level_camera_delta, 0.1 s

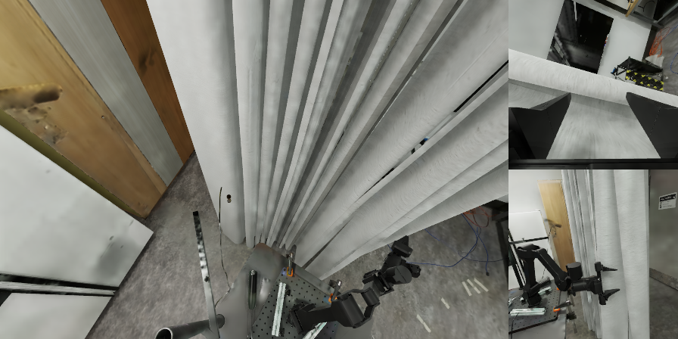R 632 932 198, 66 4 75, 21 95 -24, 86. Camera 1127, 0 86 52, 100 0 0

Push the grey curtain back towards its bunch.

R496500497500501500501
